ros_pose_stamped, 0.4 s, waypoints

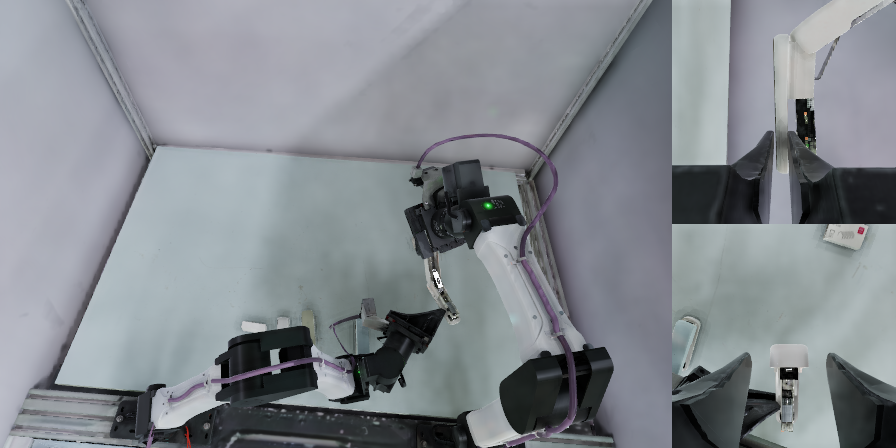R 353 -210 214, 45 21 -87, 46 -89 3, 56. L 241 -238 113, 88 -48 1, -1 1 100, 9. Camera -84 -28 938, 54 2 -84, 7 -100 2
right_pose: {position: {x: 0.3531, y: -0.2100, z: 0.2143}, orientation: {x: -0.939, y: -0.230, z: -0.252, w: 0.047}}
right_gripper: {position: 0.0558}
left_pose: {position: {x: 0.2408, y: -0.2382, z: 0.1129}, orientation: {x: 0.603, y: 0.360, z: 0.363, w: 0.612}}
left_gripper: {position: 0.0090}

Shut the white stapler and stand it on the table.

right_pose: {position: {x: 0.3530, y: -0.2095, z: 0.2117}, orientation: {x: -0.940, y: -0.229, z: -0.248, w: 0.052}}
right_gripper: {position: 0.0507}
left_pose: {position: {x: 0.2408, y: -0.2382, z: 0.1128}, orientation: {x: 0.604, y: 0.359, z: 0.363, w: 0.612}}
left_gripper: {position: 0.0000}
